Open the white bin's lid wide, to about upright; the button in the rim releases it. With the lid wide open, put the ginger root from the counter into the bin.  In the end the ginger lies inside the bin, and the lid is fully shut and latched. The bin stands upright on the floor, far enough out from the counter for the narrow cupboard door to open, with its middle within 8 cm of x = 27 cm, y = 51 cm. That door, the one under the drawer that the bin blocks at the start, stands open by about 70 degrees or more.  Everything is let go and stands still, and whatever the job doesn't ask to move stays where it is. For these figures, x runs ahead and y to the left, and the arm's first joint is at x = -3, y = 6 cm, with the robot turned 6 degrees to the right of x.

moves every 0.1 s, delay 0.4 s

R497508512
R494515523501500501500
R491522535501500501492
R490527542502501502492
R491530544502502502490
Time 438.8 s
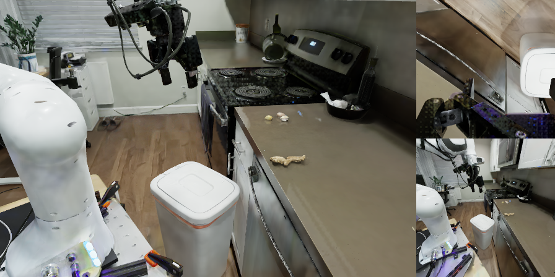C528 R484547394516599497430514570087e385483315

R491530544502502502500
R491530544502502502494
R491529545502502502500
R491529545503502503493
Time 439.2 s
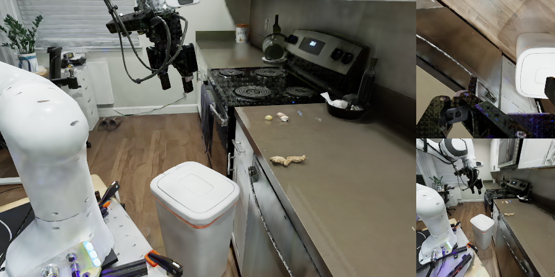C528 R482552402516599497430513570078e388479318

R491528545503502503500
R491527545503502503493
R491525546502502503500
R490525547502502503493
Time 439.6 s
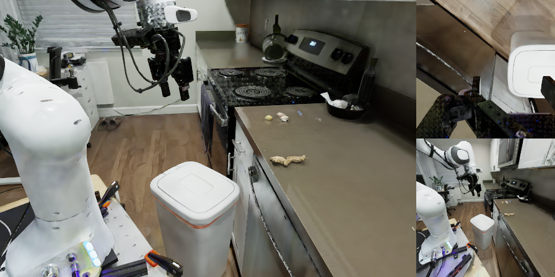C528 R479560414514599498430512570072e394473323

R490525548502502503500
R490526549502502503494
R490527548502502503500
R490528548503502503494
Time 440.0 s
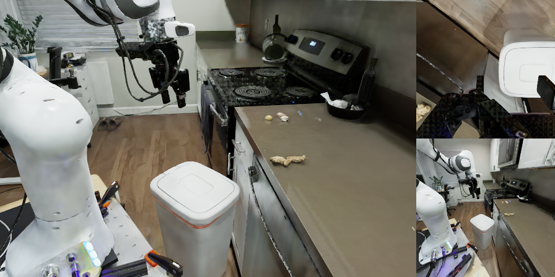C528 R476568424512599499430509571064e402467331

R490528548503502503500
R490529547503502503493
R491529546502502503500
R492529546502502502493
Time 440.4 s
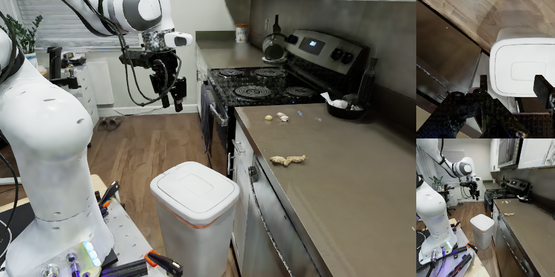C528 R473576436511599500430508571057e410463342

R494529545
R496530545501501501493
R497531544501501502500
R498532544502502502494
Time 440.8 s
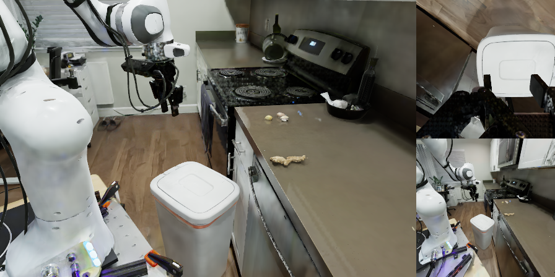C528 R469584448508600502430504571049e419461353

R498533544502502502500
R497533544502502501494
R496533544
R495533544502501501494
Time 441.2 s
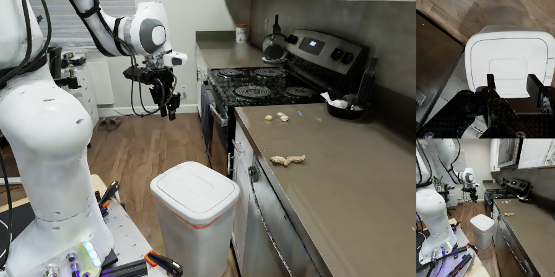C528 R466592459507600502430503571041e428462364

R493534544502501502500
R492534544502501502494
R494535543502502502500
R495536542502502501493
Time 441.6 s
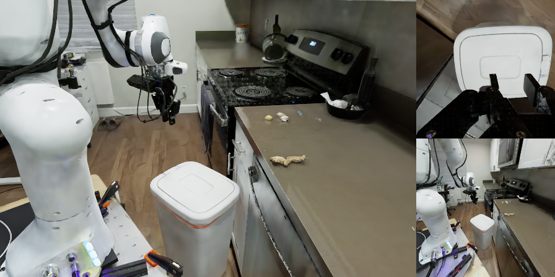C528 R464602469506600503430502572035e439465376

R496536542
R496537541502501500494
R496537541
R497537541502501500494
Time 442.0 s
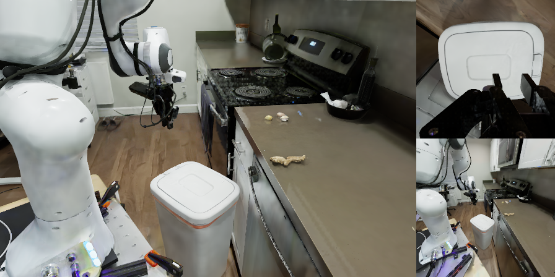C528 R461611479504600503430500572028e448472387

R497537541
R497537541502502500494
R497537541
R497537541503501499495
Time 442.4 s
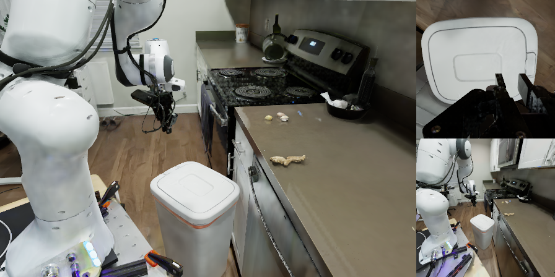C528 R458621489503600504430499572022e452480398

R498537541503501499500
R498538541503501499494
R498538541
R498538541502501499493
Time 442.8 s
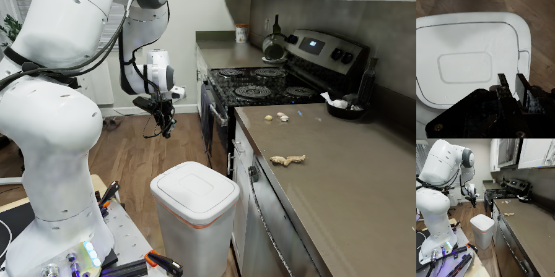C528 R455631499501600504431498572015e455490407

R498538541
R499535539502501499494
R500531535
R501526529
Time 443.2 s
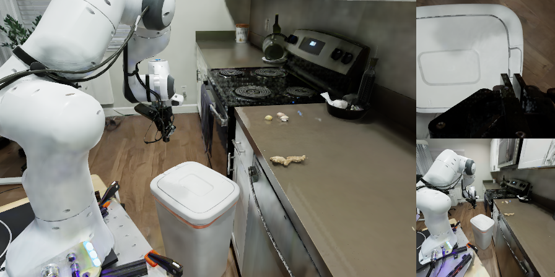C528 R453642508500600505431497572008e455501416

R504517521
R504513517
R505510514
R504509513499501497490
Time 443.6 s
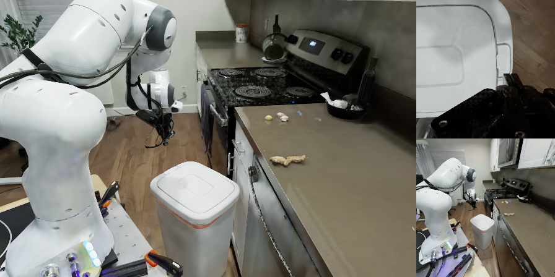C528 R450652517499600507431494572002e454513422

R504509511
R504508510
R504508509
R504507508
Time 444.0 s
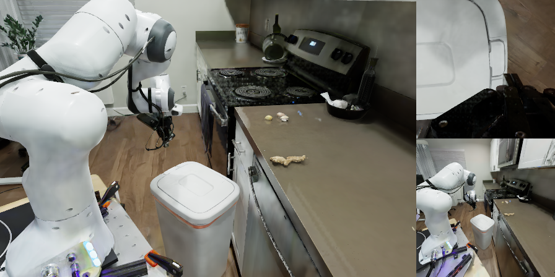C528 R450656522499600508431493573002e453520425

R504506508
R504504506
R504502504
R505500502
